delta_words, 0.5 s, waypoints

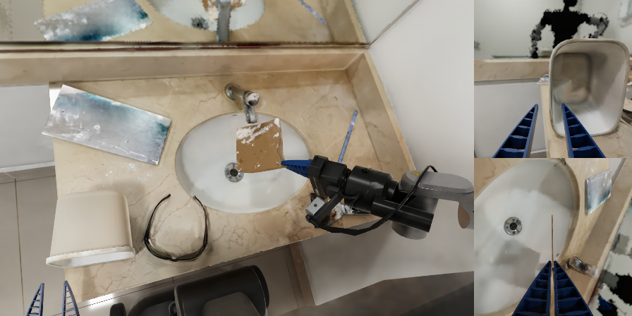R 315 616 205, -62 67 40, -61 -74 29, 3. L -147 635 -63, -9 -9 99, 100 -2 8, 33. Camera 718, 28 91 31, 96 -29 0

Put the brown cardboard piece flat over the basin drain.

R left 16 down 70 away 12 tipnear 3 ccw 18 tipleft 2 close 3 L right 0 tipaway 0 open 1
